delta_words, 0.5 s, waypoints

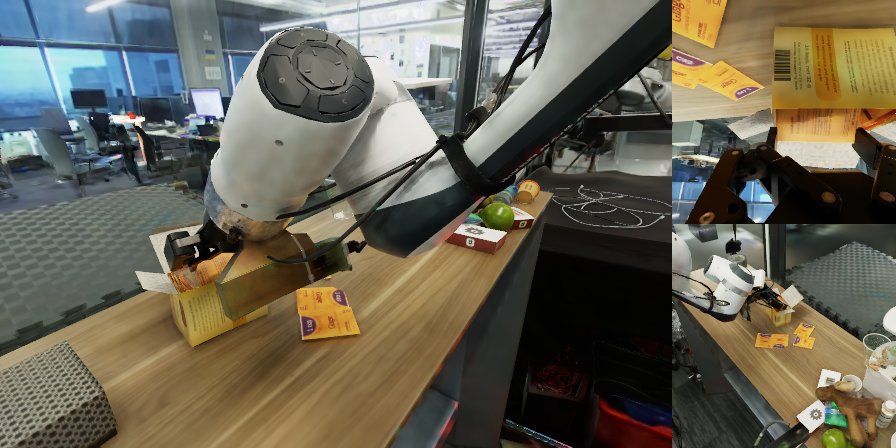R -169 218 426, -47 66 59, -79 0 -62, 73. Camera 313, -1 38 92, 100 3 0

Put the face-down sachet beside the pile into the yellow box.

R left 3 up 1 away 1 tipaway 0 close 40
